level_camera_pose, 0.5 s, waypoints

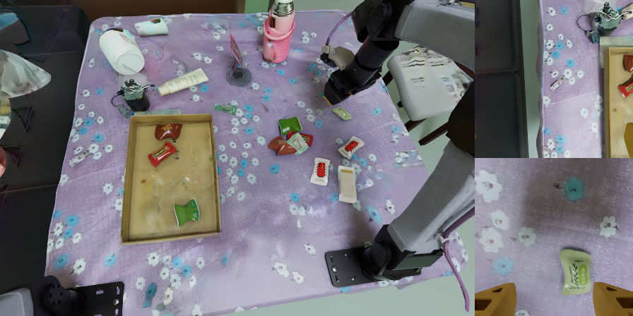R 297 488 417, 0 99 10, 86 -5 51, 46. L -364 240 201, -5 87 49, 99 0 11, 93. Camera 559, 5 90 42, 100 -5 0
R574622354500599510586495551046 L409560300495587549599500511093

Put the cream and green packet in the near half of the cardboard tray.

R583625352501600498586500550046
